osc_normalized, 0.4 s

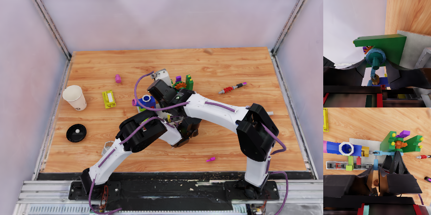R 334 13 139, 70 14 -70, 33 -93 15, 13. L 398 -49 93, 100 -1 -5, -5 6 -100, 59. Camera -179 3 955, 51 4 -86, 1 -100 -4

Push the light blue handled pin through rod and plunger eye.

[0.086, 0.008, -0.035, 0.084, -0.090, -0.017, 1.00, 0.000, 0.000, 0.000, 0.000, 0.000, 0.000, 0.58]
